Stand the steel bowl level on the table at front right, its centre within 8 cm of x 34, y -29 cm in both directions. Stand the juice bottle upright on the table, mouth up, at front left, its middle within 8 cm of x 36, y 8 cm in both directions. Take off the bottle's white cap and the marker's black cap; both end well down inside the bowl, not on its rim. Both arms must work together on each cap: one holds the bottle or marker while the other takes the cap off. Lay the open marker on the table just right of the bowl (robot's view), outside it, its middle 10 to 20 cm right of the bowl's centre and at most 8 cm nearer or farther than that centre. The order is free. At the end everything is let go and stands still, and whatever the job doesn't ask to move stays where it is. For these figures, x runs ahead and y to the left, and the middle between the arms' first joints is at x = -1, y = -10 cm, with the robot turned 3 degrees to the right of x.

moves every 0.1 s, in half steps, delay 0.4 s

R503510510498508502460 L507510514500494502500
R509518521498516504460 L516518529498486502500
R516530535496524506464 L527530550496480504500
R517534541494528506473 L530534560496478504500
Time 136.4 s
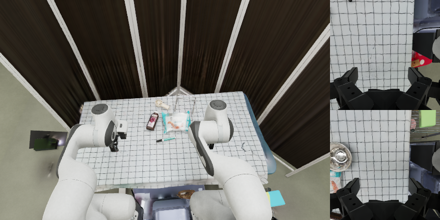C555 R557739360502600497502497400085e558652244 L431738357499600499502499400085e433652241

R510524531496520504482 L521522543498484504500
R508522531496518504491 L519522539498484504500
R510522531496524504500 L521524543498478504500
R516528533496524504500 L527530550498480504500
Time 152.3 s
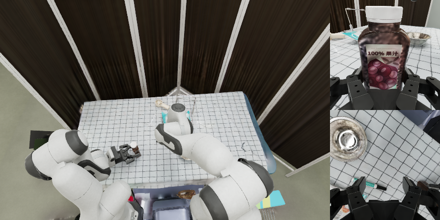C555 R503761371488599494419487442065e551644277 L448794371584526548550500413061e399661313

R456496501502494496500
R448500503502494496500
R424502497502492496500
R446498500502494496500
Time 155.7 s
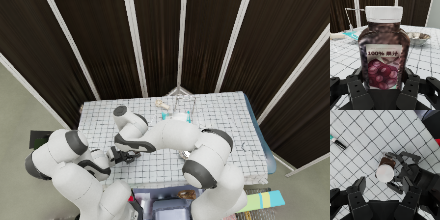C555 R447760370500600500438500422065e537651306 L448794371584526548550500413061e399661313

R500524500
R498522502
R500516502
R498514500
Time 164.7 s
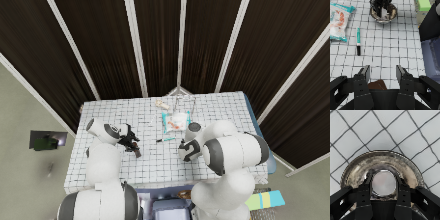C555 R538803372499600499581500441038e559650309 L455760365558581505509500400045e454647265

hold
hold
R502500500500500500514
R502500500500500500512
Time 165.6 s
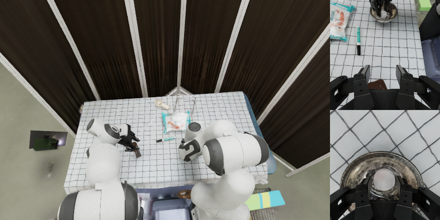C555 R538803372500600499581500441047e559649308 L455760365558582505509500400045e454647265

R456444527500528500494
R443480542500534502500
R451498547498536502500
R451504545498538500500
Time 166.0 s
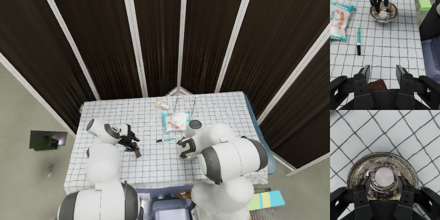C555 R538795373500600500580500439049e555647302 L455760365558582505509500400045e454647265

R447502547498538500500
R445498547500536500500
R451500541500534500500
R472502528500520500500
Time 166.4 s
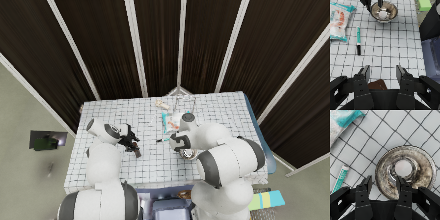C555 R528790381500600500562500421044e553647302 L455760365558582505509500400045e454647265

R478502523500516498500
R477502521500520500500
R472502524500518500500
R477502521498514500500
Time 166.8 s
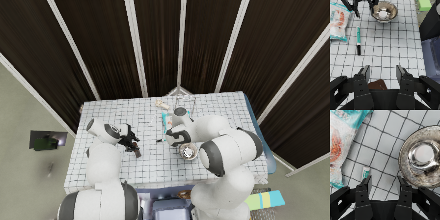C555 R518790390499600500541500409044e556650311 L455760365558582505509500400045e454647265

R491502511500508500500
R489502509500506500500
R490502507500508500500
R487500511500508500500
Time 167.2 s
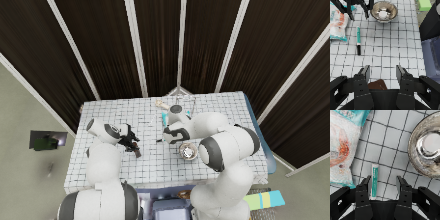C555 R513790394500600500529500404044e556652315 L455760365558582505509500400045e454647265

R487502511500508502500
R489502511500508500500
R489504509500506500500
R492502505
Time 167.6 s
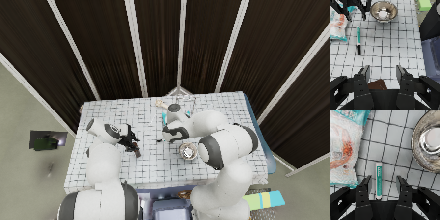C555 R511790396500600500523500403044e556653317 L455760365558582505509500400045e454647265

hold
hold
hold
hold
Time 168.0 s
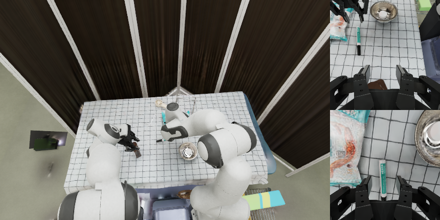C555 R509790398500600500519500402044e556654319 L455760365558582505509500400045e454647265

R496526500500498500500
R494548500500496500500
R490556499500494502500
R494532504
R500516506
R500516504
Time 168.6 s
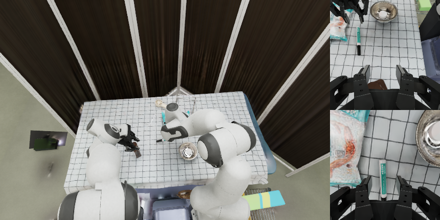C555 R509792397500600500520500402044e556655320 L455760365558582505509500400045e454647265

R498526500
R498522502
R500516504
R500512502
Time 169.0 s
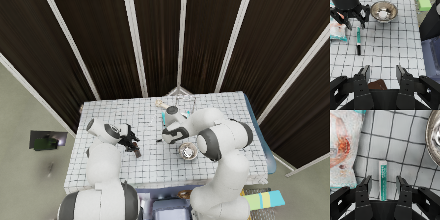C555 R508800398500600500522500402044e556659326 L455760365558582505509500400045e454647265

R498514502
R498516502
R498512504
R500504502
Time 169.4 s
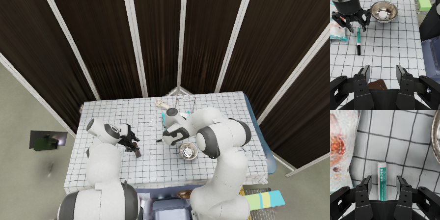C555 R508804397500600500522500402044e556661329 L455760365558582505509500400045e454647265

hold
hold
hold
hold
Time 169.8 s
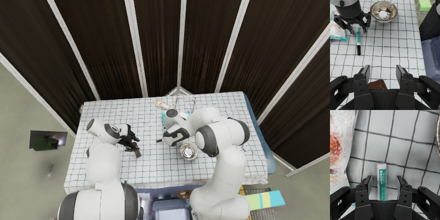C555 R508806397500600500522500402044e556662331 L455760365558582505509500400045e454647265

R500500500500500500460
R500500500500500500460
R500500500500500500461
R500500500500500500469
R500500500500500500478
R500500500500500500486
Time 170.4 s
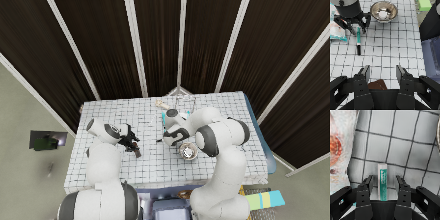C555 R508806398500600500522500402035e556662331 L455760365558582505509500400045e454647265

R500500500500500500486
R500500500500500500486
R500480500
R500460500
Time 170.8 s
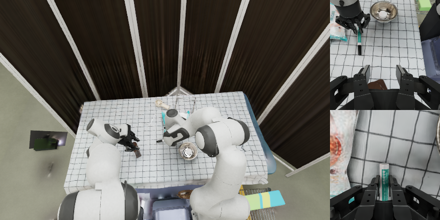C555 R508806398500600500522500402015e556662331 L455760365558582505509500400045e454647265

R500434498
R500428496
R500436496
R500448498
R500474498
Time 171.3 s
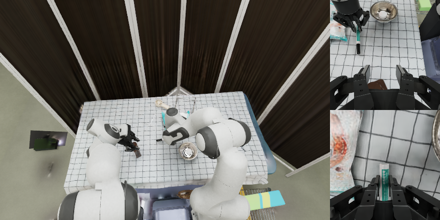C555 R508801398500600501522501402015e556660328 L455760365558582505509500400045e454647265

R500494498
R500504498
hold
hold
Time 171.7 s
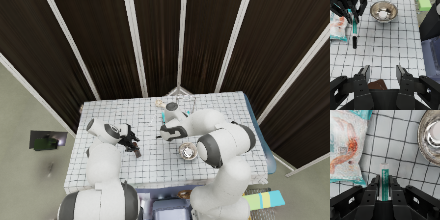C555 R508789398500600501522501402015e555654319 L455760365558582505509500400045e454647265

hold
hold
R515500491500502500490 L530500502
R531498482 L558502504
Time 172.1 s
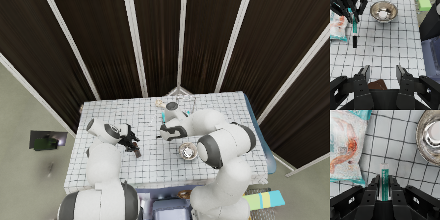C555 R508789398500600500522500402015e555654318 L455760365558582505509500400045e454647265

R529498482 L554502504
R529494480500502500490 L548506503
R533496478500504500490 L552508503
R550496473 L574514505
R552494471500504500490 L576516505
R546496469500504502490 L568518506
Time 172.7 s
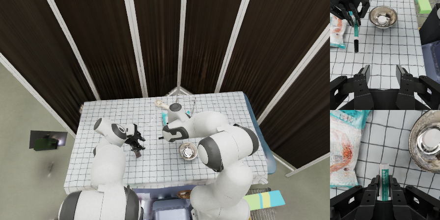C555 R513788395500600500521500402015e555652314 L465760366558581505508500400045e455648264

R548494471500504502490 L566520506
R550494471502504500490 L570520507
R550494469500504500490 L570520507
R548494471502504500490 L568520506
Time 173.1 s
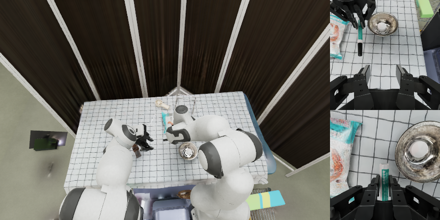C555 R522788390500600499518499402015e555649308 L478763366558581505508500400045e455648264

R552496471500504500490 L568520506
R552496471500504500490 L568520508
R550496471 L570520507
R548494471500504500490 L568520506
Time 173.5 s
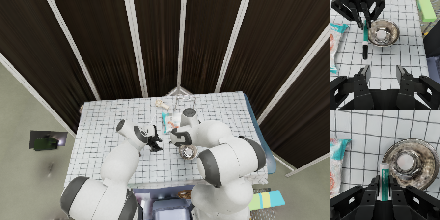C555 R532786384500600500515500401015e553647300 L493767367558581505508500400045e453647269

R542494475 L560518506
R533496480500502500490 L548516505
R527496486 L538512504
R517498491500502502490 L522508503
